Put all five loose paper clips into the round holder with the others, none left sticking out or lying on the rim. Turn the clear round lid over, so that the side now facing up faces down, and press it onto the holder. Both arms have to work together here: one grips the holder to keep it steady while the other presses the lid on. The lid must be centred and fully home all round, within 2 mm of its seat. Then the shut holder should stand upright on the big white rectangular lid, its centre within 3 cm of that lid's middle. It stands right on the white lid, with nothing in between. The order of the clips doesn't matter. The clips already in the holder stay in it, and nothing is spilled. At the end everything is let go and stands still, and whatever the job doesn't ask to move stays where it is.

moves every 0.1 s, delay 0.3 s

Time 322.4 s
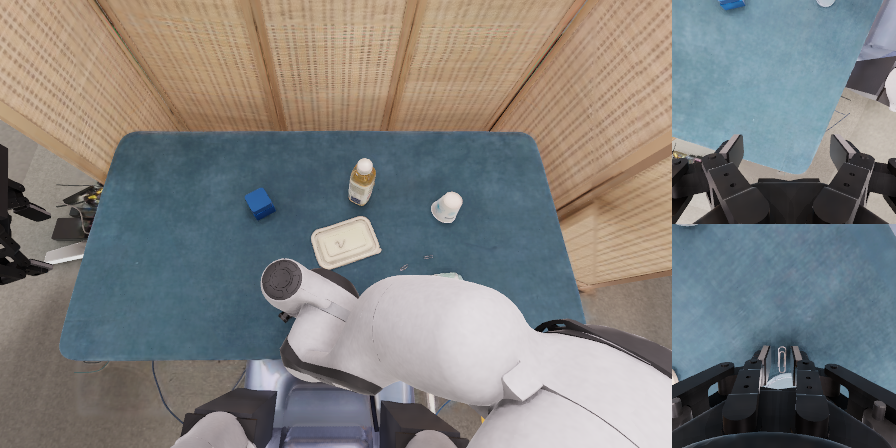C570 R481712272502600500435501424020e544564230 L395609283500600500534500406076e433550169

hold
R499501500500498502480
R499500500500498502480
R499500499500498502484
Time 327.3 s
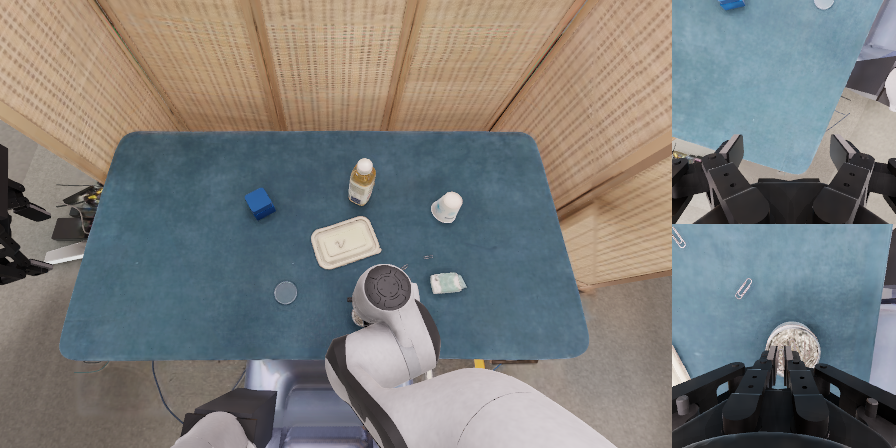C570 R521699268500600500500500400007e549549199 L395609283500600500534500406076e433550169

R501498499500500500519
R501490499500500500518
R501483500500500500510
R513471507500505500500
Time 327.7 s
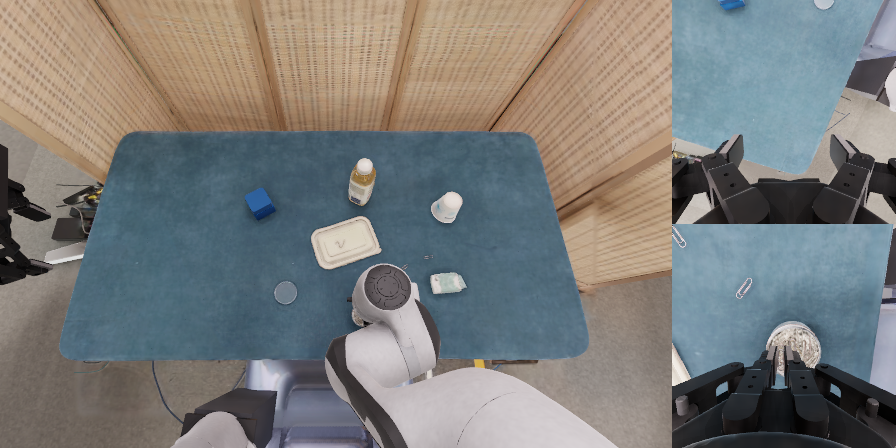C570 R521699268500600500500500400012e549549199 L395609283500600500534500406076e433550169

R524461513499510499500
R536467521499521498500
R542477525500530499500
R539498521499536499500
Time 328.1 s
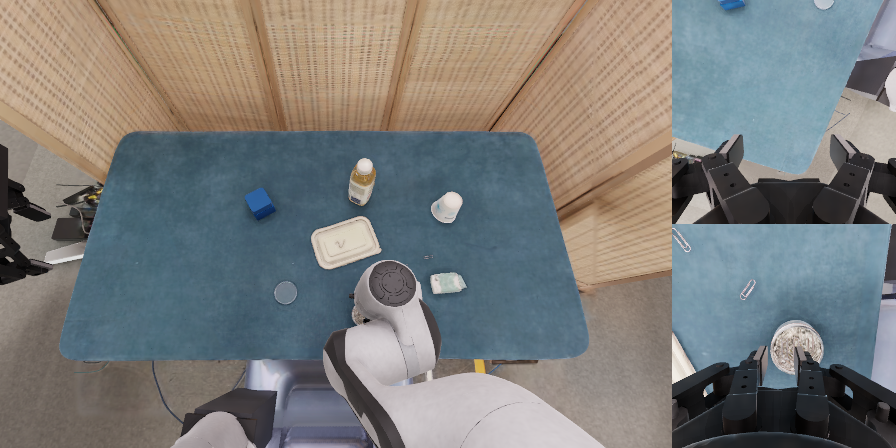C570 R522696270499600500496500400026e548549197 L395609283500600500534500406076e433550169

R533517516498538500500
R519529508497535501500
R506536505498531502500
R498537503499521503500
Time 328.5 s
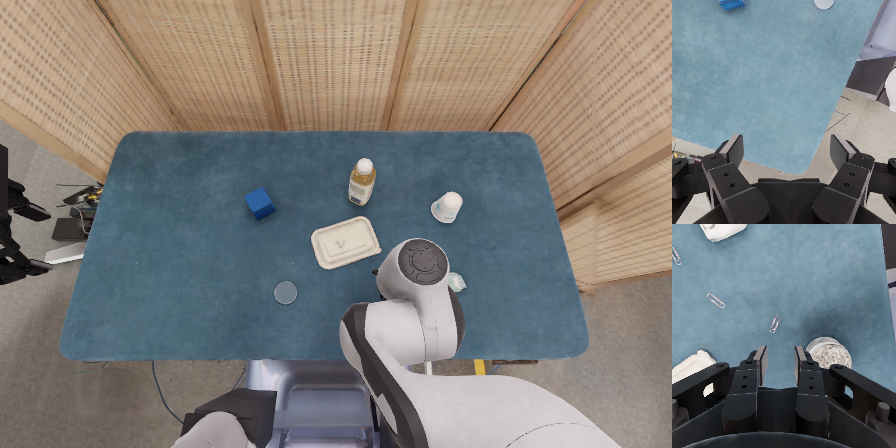C570 R534691277501600502467503406026e549549194 L395609283500600500534500406076e433550169

R495537502499512503500
R496529502499506502500
R497522502499503502500
R497513503
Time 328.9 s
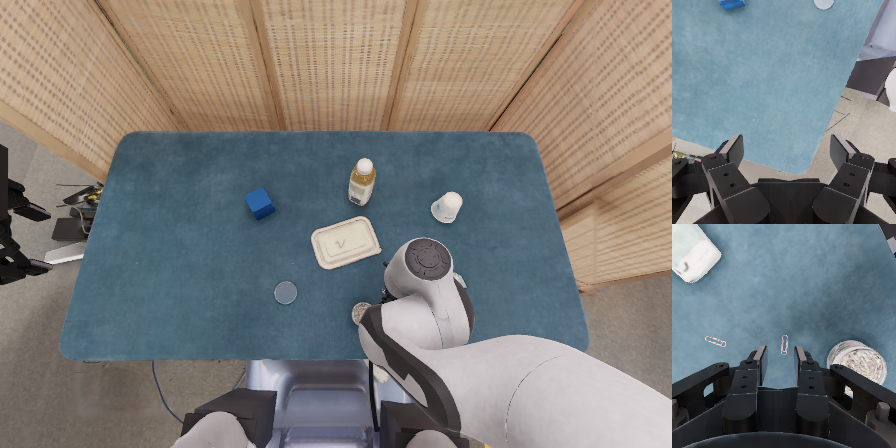C570 R538700279502600501441502419026e556551205 L395609283500600500534500406076e433550169

R497506503
R497502502
R498500501
hold
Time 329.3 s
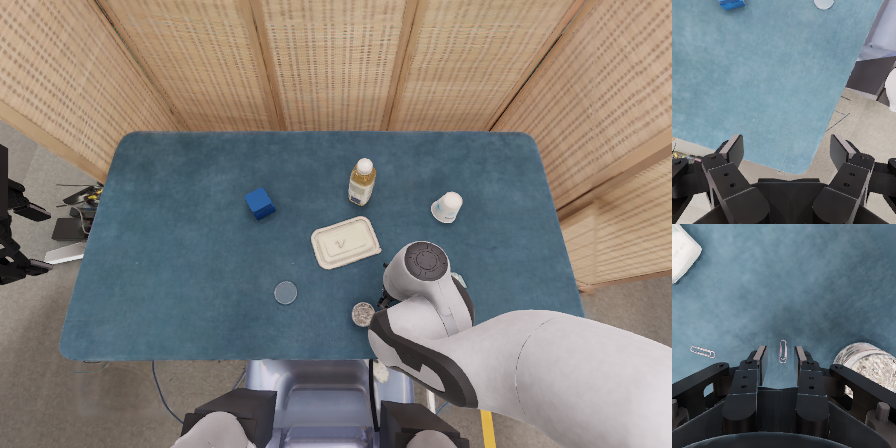C570 R538706279500600500438500421026e561554213 L395609283500600500534500406076e433550169

hold
hold
hold
hold
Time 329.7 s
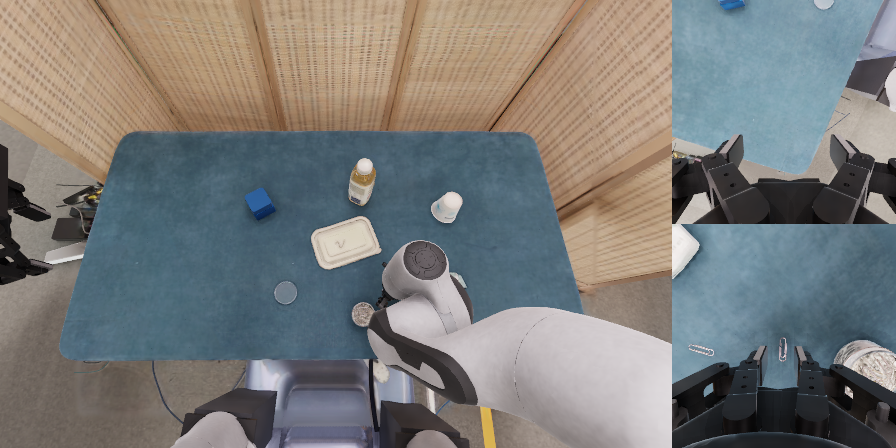C570 R537707279500600500438499421026e561554214 L395609283500600500534500406076e433550169

R500504500500500499494
R499509500501500499494
R498512500
R497513500
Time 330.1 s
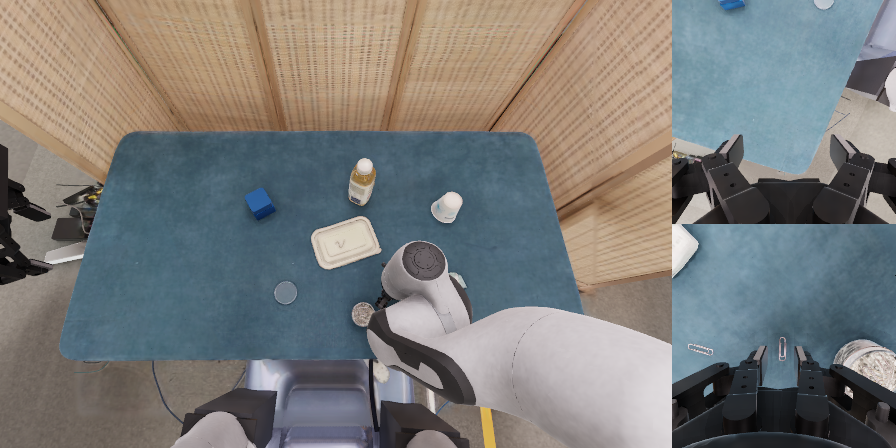C570 R537707279500600500438500421025e561554215 L395609283500600500534500406076e433550169

R497512500
R498510501
R499508501
R499507501
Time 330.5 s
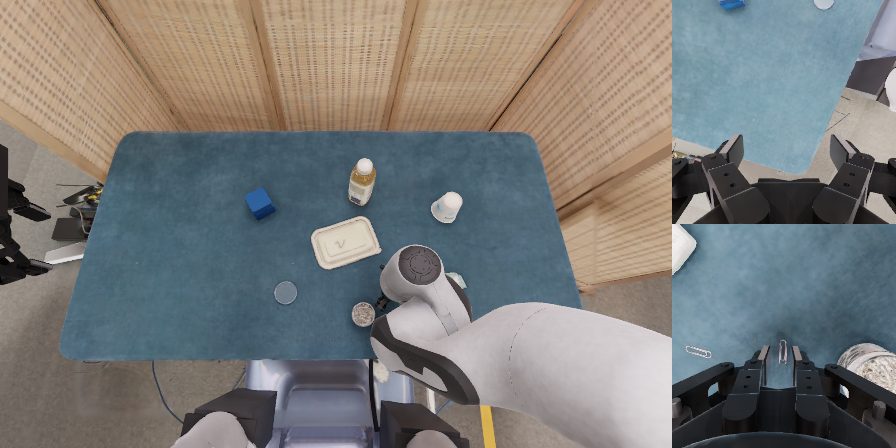C570 R537709279502600501438502421020e561555217 L395609283500600500534500406076e433550169

R499505501
R498505501
R498504501
R498503501
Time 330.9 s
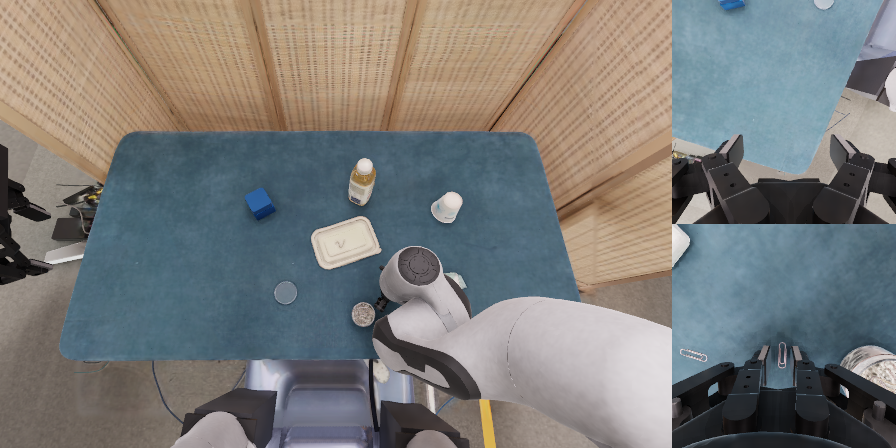C570 R537711279501600501438502421020e561556219 L395609283500600500534500406076e433550169

R499503501
R499502501
R499502500
R500502500
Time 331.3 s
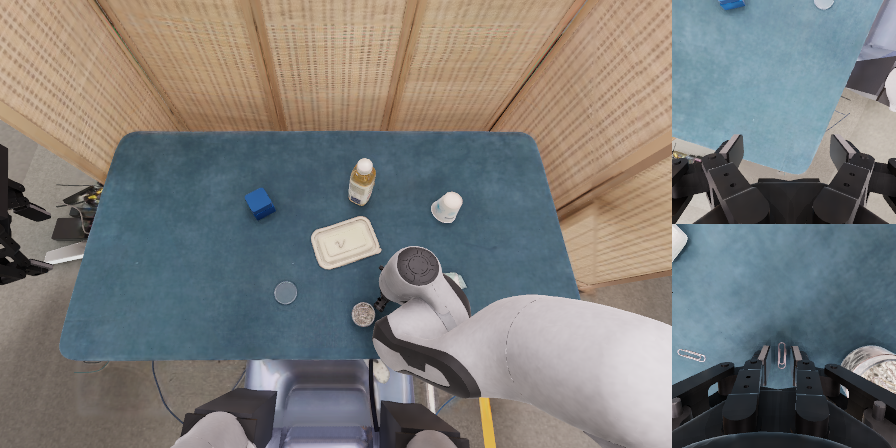C570 R537712279501600501438501421020e562557220 L395609283500600500534500406076e433550169

hold
hold
hold
R500500500499500501480
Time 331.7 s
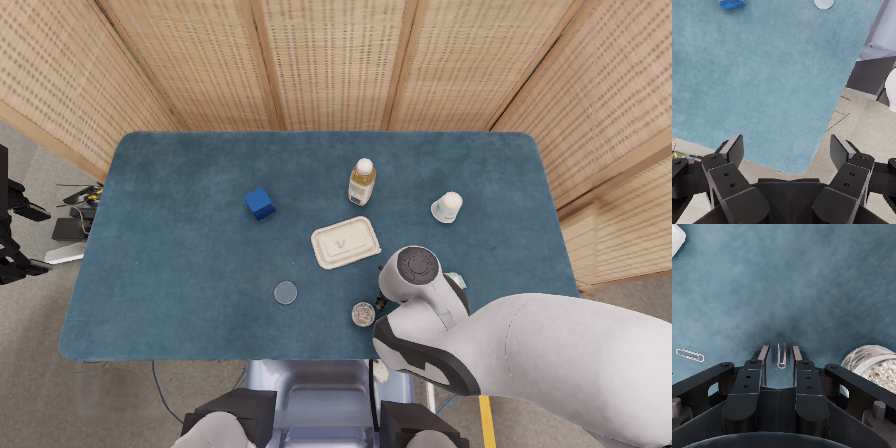C570 R537712279501600501438501421020e562557220 L395609283500600500534500406076e433550169

R500500500499500501480
R501499501499500501484
R502499501499501501493
R501499500499500500493
R500499498499500500493
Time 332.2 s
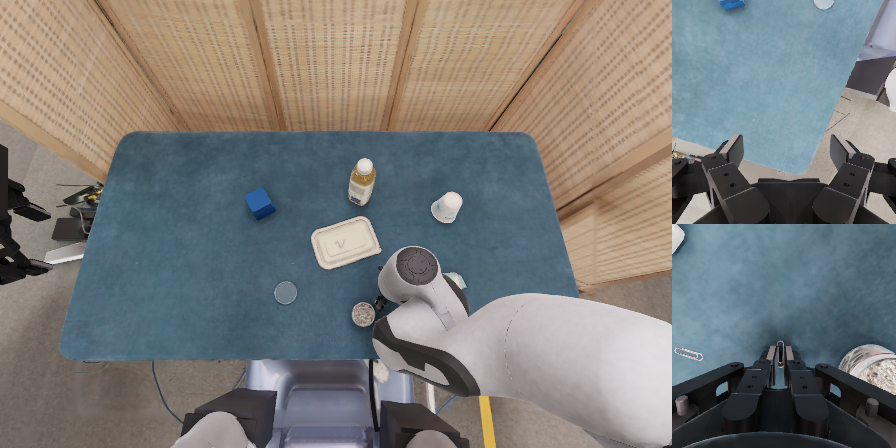C570 R536712279501600501439501421007e562557220 L395609283500600500534500406076e433550169

R500499498
R500499498
R500500500500500500493
hold
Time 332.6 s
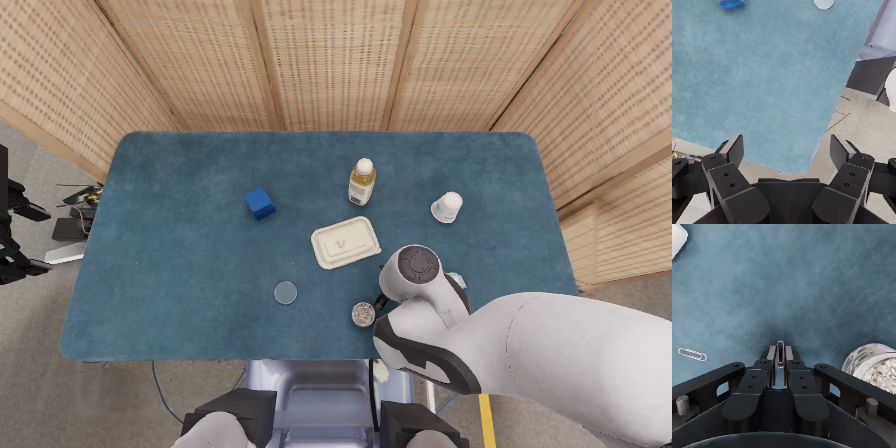C570 R537712280501600501438501422007e562557220 L395609283500600500534500406076e433550169

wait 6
R500492500
R500484500
R500463500500497500493
R503443499500494499493
R499436488501482497493
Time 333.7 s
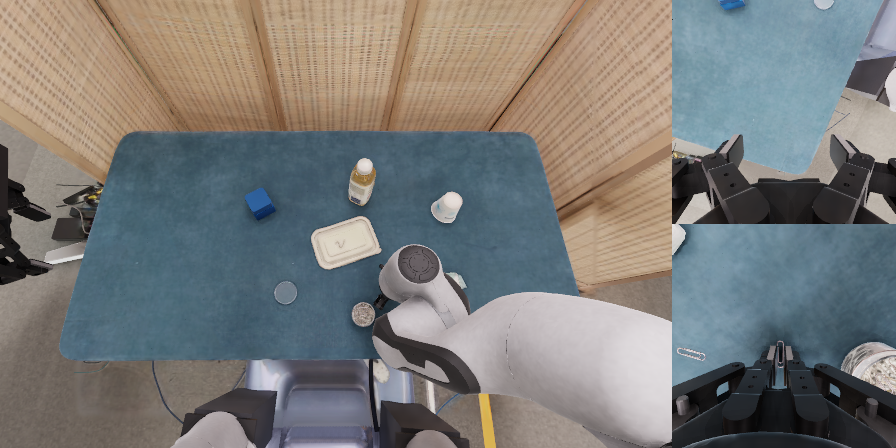C570 R536712280500600501438500422007e562556219 L395609283500600500534500406076e433550169

R495437476502471495493
R487455461502464494493
R481472452502463494493
R478487452502465494493
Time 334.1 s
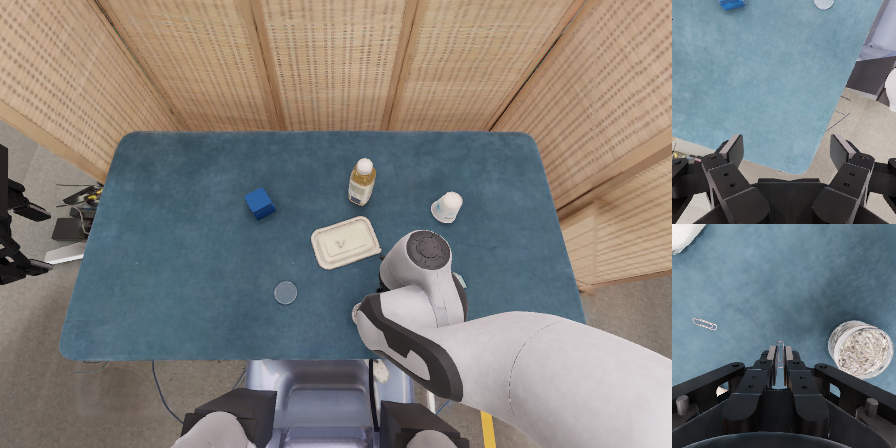C570 R533699282495600500445497416007e557552208 L395609283500600500534500406076e433550169

R478495454501468496493
R483505462501475497493
R488512470501481498493
R494517481501488498493
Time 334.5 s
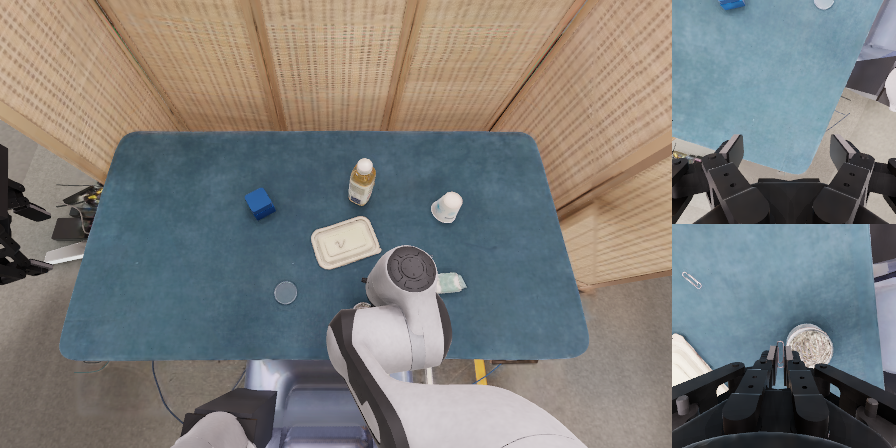C570 R525692271498600500479499402007e546548191 L395609283500600500534500406076e433550169

R497521489502493499493
R499519494502496499493
R500516497
R501511499
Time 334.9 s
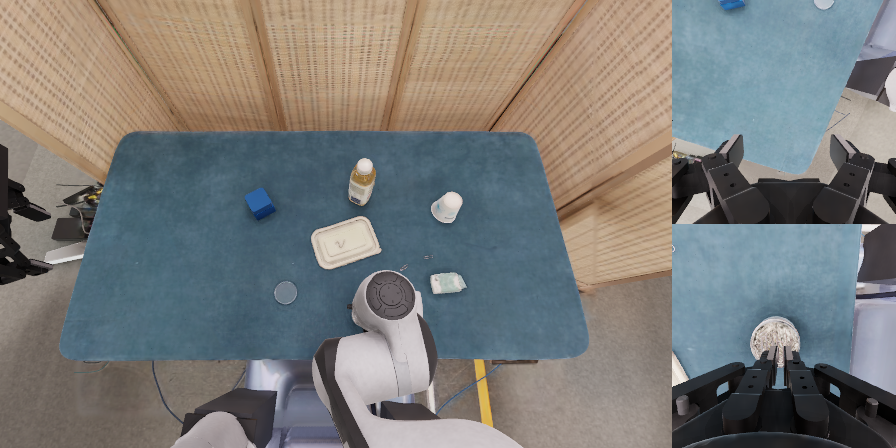C570 R520695262500600499498499400007e544548188 L395609283500600500534500406076e433550169

R501506500
R501503500
R500501501
hold
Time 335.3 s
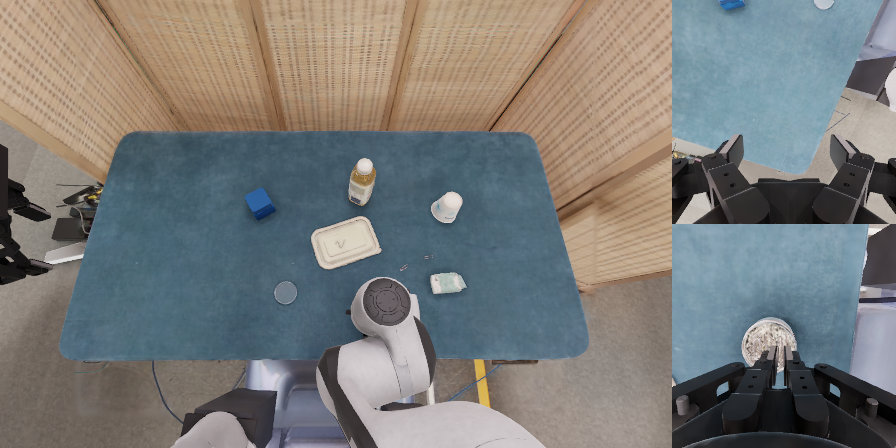C570 R520699261500600499502499400007e546549193 L395609283500600500534500406076e433550169

hold
hold
hold
R502501499
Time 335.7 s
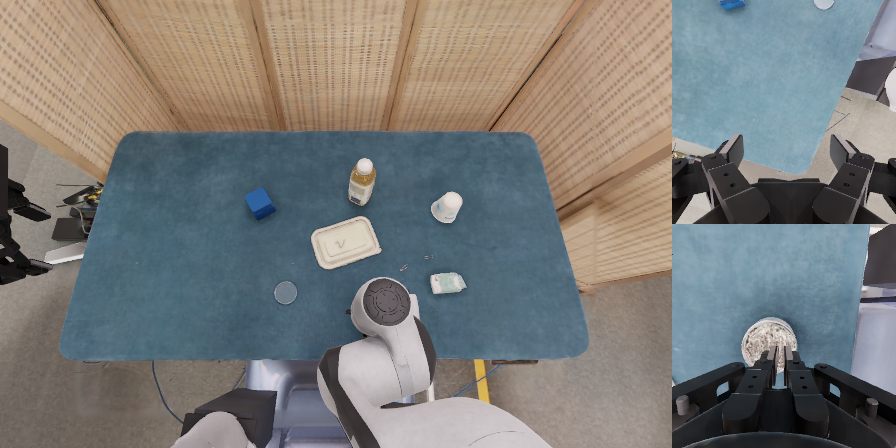C570 R520699261500600499501499400007e546549194 L395609283500600500534500406076e433550169

R502500499
hold
hold
R500499500500500500519
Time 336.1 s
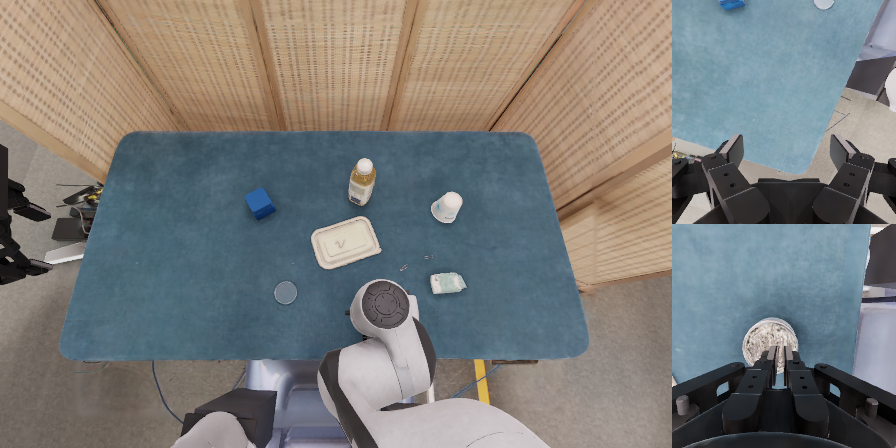C570 R520699261500600500501500400007e546549194 L395609283500600500534500406076e433550169

R500498500500500500519
R501490501500500500519
R501483501500500500510
R513471514500493500500
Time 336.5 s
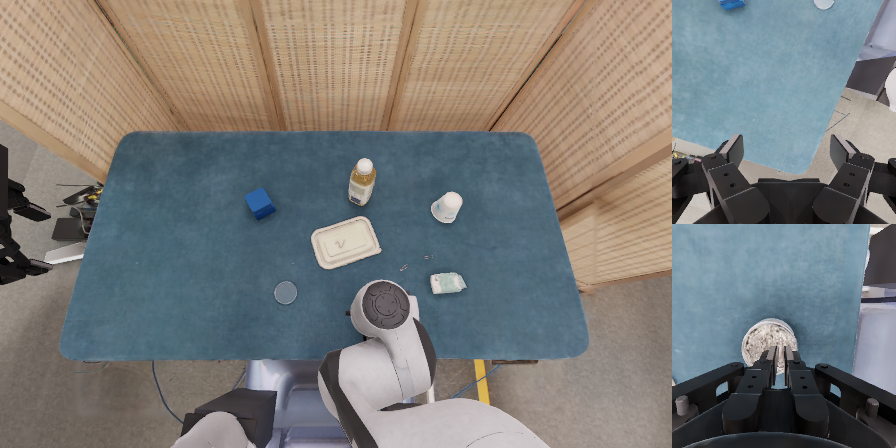C570 R520700261500600500501500400012e546549193 L395609283500600500534500406076e433550169

R524461525499485499500
R537466542499478499500
R544474552499475500500
R549486557498472500500
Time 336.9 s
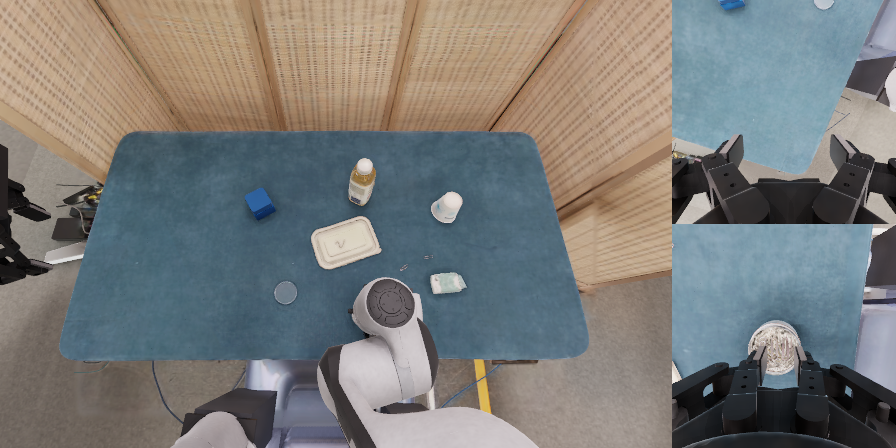C570 R522696264500600501503501400026e545548191 L395609283500600500534500406076e433550169

R551495558496471501500
R547510556494472501500
R542522554494473502500
R529536542494478502500
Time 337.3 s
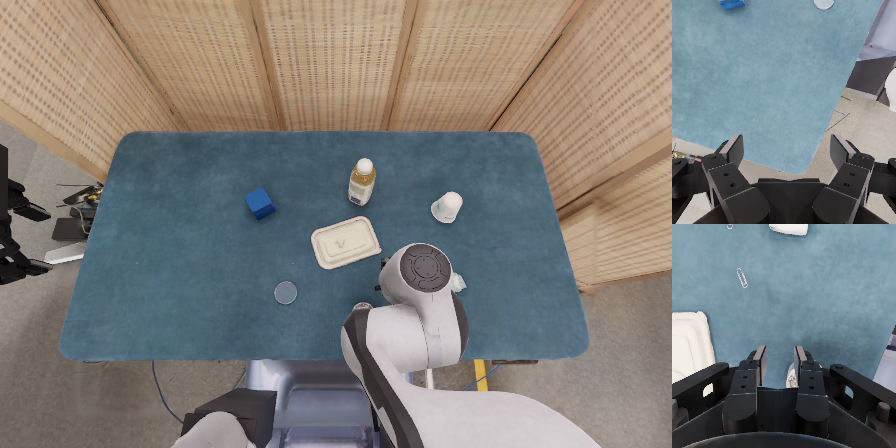C570 R536688279502600506527505404026e548548191 L395609283500600500534500406076e433550169

R519546531495483503500
R508548520496489503500
R501545513497493503500
R499534509498496502500
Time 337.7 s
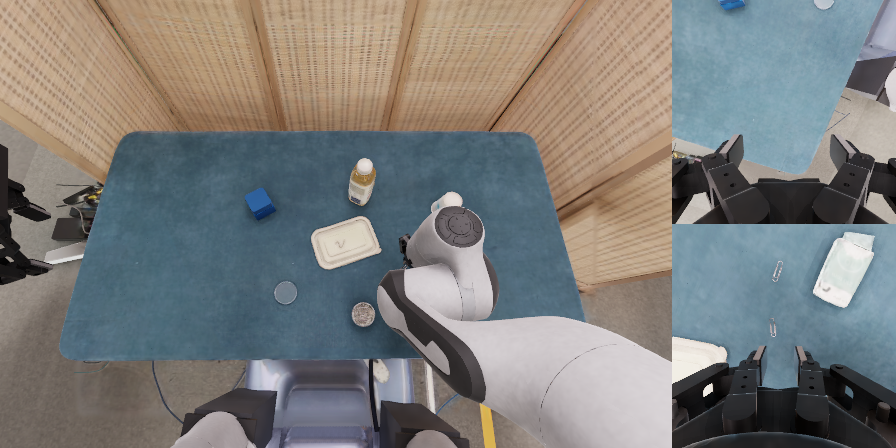C570 R550692293503600504549502413026e558551206 L395609283500600500534500406076e433550169

R498524508
R499513507
R499507506
R500504506
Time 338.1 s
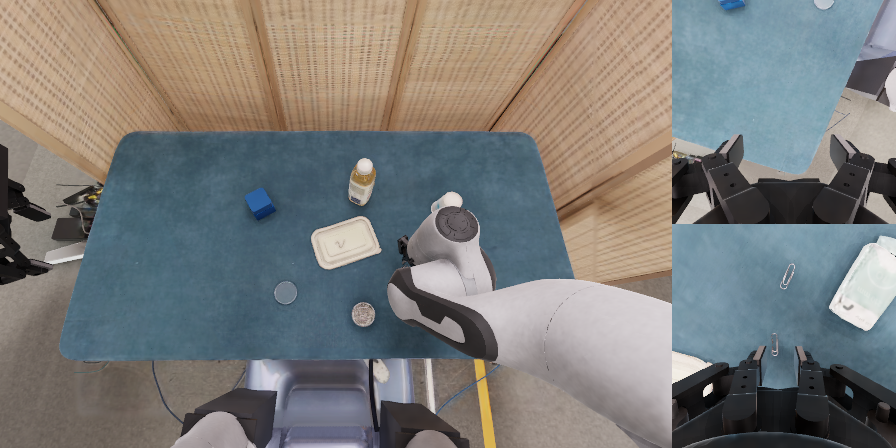C570 R551704295500600501556501417026e565556218 L395609283500600500534500406076e433550169

R501503505
R501503504
R502503504
R501503503
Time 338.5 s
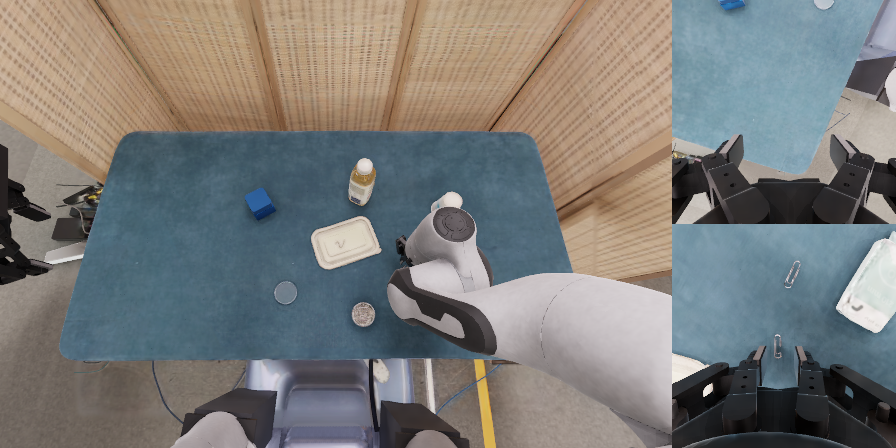C570 R551705296499600501556501417026e566557220 L395609283500600500534500406076e433550169

R501503502
R500502501
hold
hold
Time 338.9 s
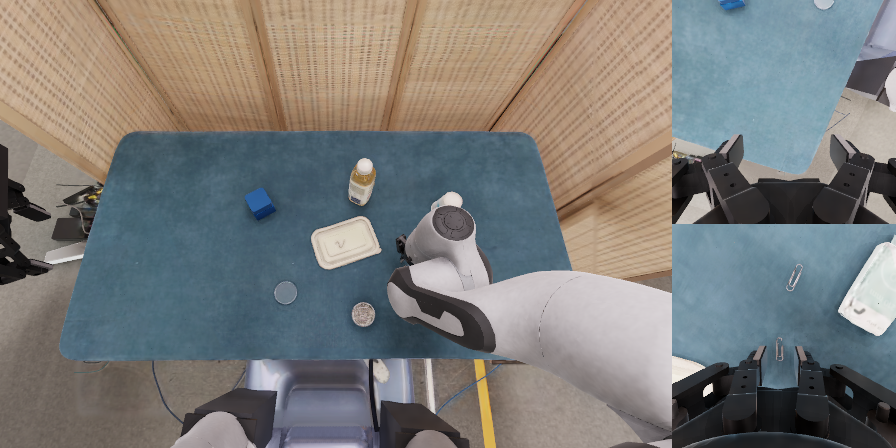C570 R551706297500600502556501417026e566558221 L395609283500600500534500406076e433550169

hold
hold
hold
R501499499
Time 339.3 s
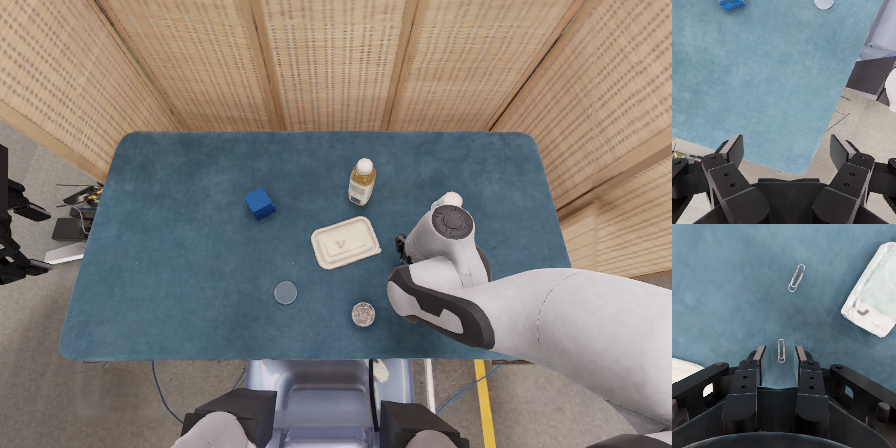C570 R551707297500600501556501417026e566558222 L395609283500600500534500406076e433550169

R501499499
R501499499
R501499499
R501499499
R501499499
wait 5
R499504500500499500494
R498508500500497500494
R498511500
R497514500
R497515501
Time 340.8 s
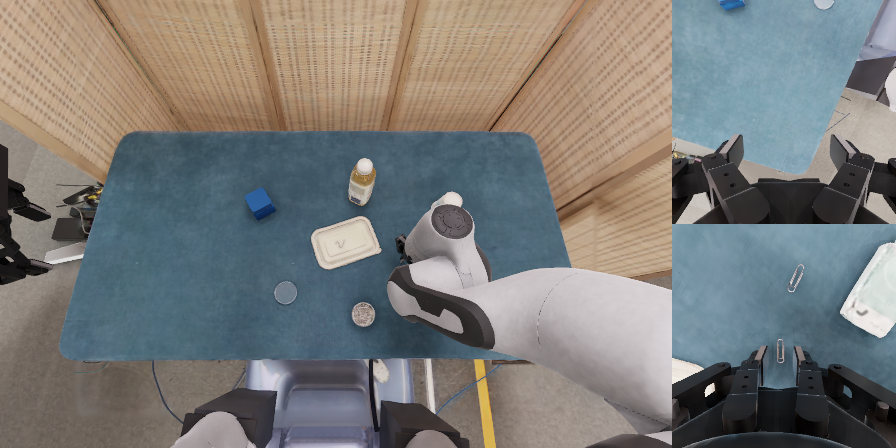C570 R551707297500600501556501417022e566558222 L395609283500600500534500406076e433550169

R496514502
R496512504
R496510505
R495509505
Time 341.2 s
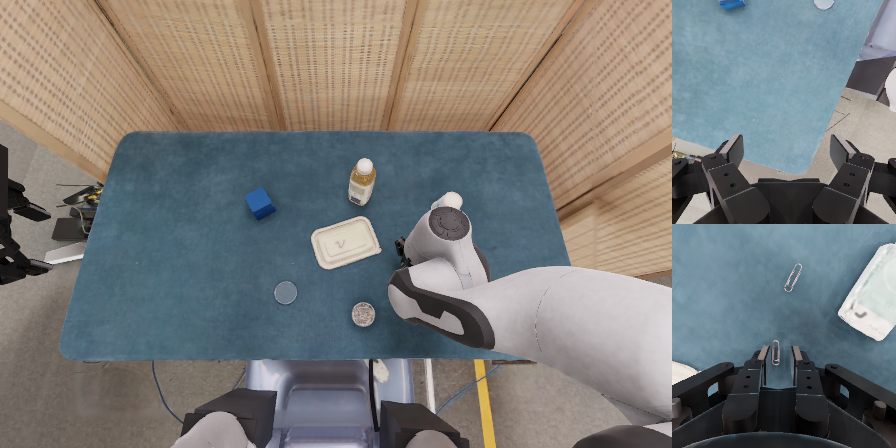C570 R552708296502600500558499419020e567559223 L395609283500600500534500406076e433550169

R495508505
R495508505
R495508505
R495507505
